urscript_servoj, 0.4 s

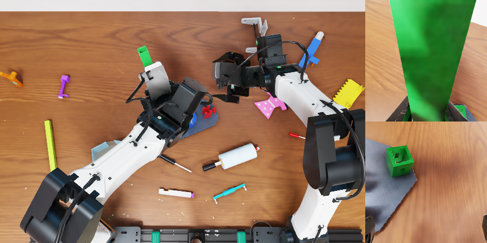R joints 11 116 77 -20 -43 -74, 442 -60 109, 26 74 -62, 94 -4 35, 92. L joints -38 93 59 -18 -45 -48, 389 108 178, 79 30 -53, 40 -91 8, 22. Camera 29 36 909, 33 0 -94, 0 -100 0
servoj([0.1960, 2.0166, 1.3424, -0.3426, -0.7505, -1.2988]) # right
rq_move(0) # right
servoj([-0.6615, 1.6211, 1.0350, -0.3112, -0.7932, -0.8291]) # left
rq_move(193) # left

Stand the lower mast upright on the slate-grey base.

servoj([0.2344, 2.2518, 1.7225, -0.6068, -0.7520, -1.4827]) # right
servoj([-0.7557, 1.7881, 1.0311, -0.0466, -1.0080, -0.7475]) # left
rq_move(255) # left
